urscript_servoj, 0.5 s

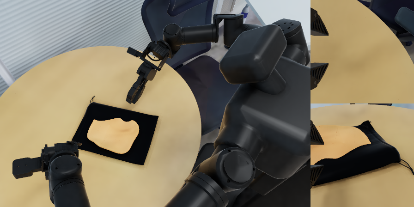R joints -55 -39 64 -77 -138 49 -23, 477 5 88, 6 77 -63, 1 -64 -77, 35. L joints 71 100 59 -107 154 4 70, 471 461 118, 19 24 -95, 77 -64 -1, 48. Camera 23 483 1008, 32 -47 -82, -83 -56 0
servoj([-0.9658, -0.6722, 1.1196, -1.3401, -2.3998, 0.8531, -0.3940]) # right
rq_move(171) # right
servoj([1.2428, 1.7507, 1.0256, -1.8591, 2.6867, 0.0755, 1.2166]) # left
rq_move(142) # left

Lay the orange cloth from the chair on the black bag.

servoj([-0.9554, -0.7113, 1.0508, -1.4151, -2.4601, 0.8649, -0.5140]) # right
rq_move(160) # right
rq_move(140) # left
